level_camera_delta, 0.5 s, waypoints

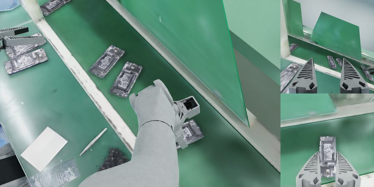R 130 813 339, 30 94 14, 42 -1 -91, 71. L -362 633 630, 74 39 54, 66 -33 -67, 119. Camera 834, 0 85 53, 100 0 0

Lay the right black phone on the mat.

R490464506501500500465 L500500500500500500499
